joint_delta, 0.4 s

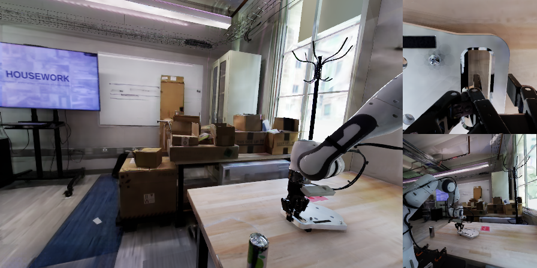R joints -41 41 31 -117 -31 147 9, 561 -74 35, -4 8 -100, 0 100 8, 34. Camera 68 525 488, 94 -31 -15, -31 -95 4

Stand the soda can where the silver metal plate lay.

R496499507501505500495500
